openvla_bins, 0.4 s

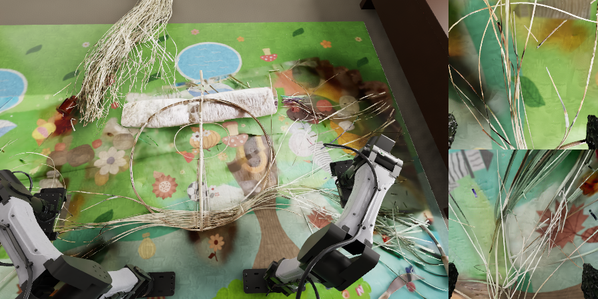R 369 125 781, 9 39 92, 9 91 -40, 93. L -489 199 724, -13 39 91, -4 -92 39, 94. Camera 917, 1 -43 -90

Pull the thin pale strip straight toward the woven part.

129 128 129 128 127 127 255 127 128 129 128 129 128 254
